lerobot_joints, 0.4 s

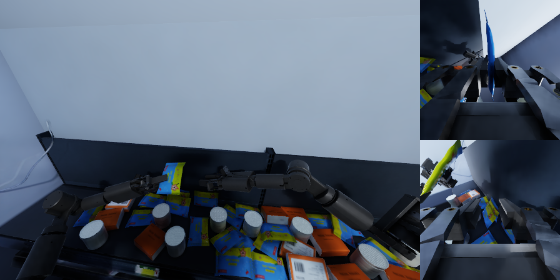R joints -35 66 39 -99 65 48 5, 575 13 232, 44 81 -39, 83 -53 -17, 32. L joints -110 -90 79 -92 -101 86 4, 532 169 274, 16 -96 25, -45 15 88, 8. Torso joints 285. Base. Camera 107 -1 653, 90 -1 -44, 0 -100 1
{"right_j1.pos": -34.9, "right_j2.pos": 66.0, "right_j3.pos": 39.4, "right_j4.pos": -99.2, "right_j5.pos": 64.7, "right_j6.pos": 47.8, "right_j7.pos": 5.2, "right_grip.pos": 42, "left_j1.pos": -109.7, "left_j2.pos": -89.5, "left_j3.pos": 79.3, "left_j4.pos": -92.1, "left_j5.pos": -100.6, "left_j6.pos": 86.4, "left_j7.pos": 3.5, "left_grip.pos": 10, "t1.pos": 284.6, "forward.pos": 0.0, "left.pos": 0.0, "turn_left.pos": 0.0}

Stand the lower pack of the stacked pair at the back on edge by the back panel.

{"right_j1.pos": -39.7, "right_j2.pos": 65.2, "right_j3.pos": 42.1, "right_j4.pos": -101.9, "right_j5.pos": 66.4, "right_j6.pos": 43.3, "right_j7.pos": 10.6, "right_grip.pos": 44, "left_j1.pos": -109.7, "left_j2.pos": -89.5, "left_j3.pos": 79.3, "left_j4.pos": -92.1, "left_j5.pos": -100.6, "left_j6.pos": 86.4, "left_j7.pos": 3.5, "left_grip.pos": 3, "t1.pos": 284.6, "forward.pos": 0.0, "left.pos": 0.0, "turn_left.pos": 0.0}
